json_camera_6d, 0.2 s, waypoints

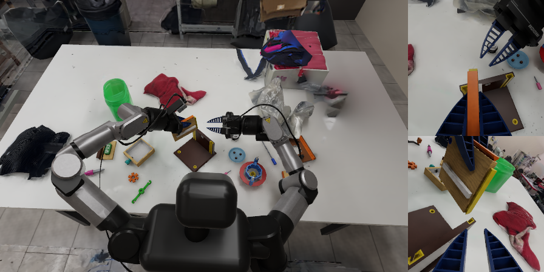R 28 -51 1089, -92 -2 39, 5 -100 7, 23. L -74 -59 1030, 65 3 76, 52 71 -48, 12. Camera 1051, 0 -55 -83
{"right": {"position": [0.028, -0.051, 1.089], "rotation": [-0.385, -0.080, -0.919, 0.051, -0.997, 0.065], "gripper": 0.023}, "left": {"position": [-0.074, -0.059, 1.030], "rotation": [0.552, -0.707, -0.442, 0.521, 0.706, -0.480], "gripper": 0.012}}

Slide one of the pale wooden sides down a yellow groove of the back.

{"right": {"position": [0.028, -0.049, 1.110], "rotation": [-0.396, -0.048, -0.917, 0.052, -0.998, 0.029], "gripper": 0.026}, "left": {"position": [-0.076, -0.062, 1.037], "rotation": [0.542, -0.740, -0.398, 0.588, 0.672, -0.450], "gripper": 0.000}}
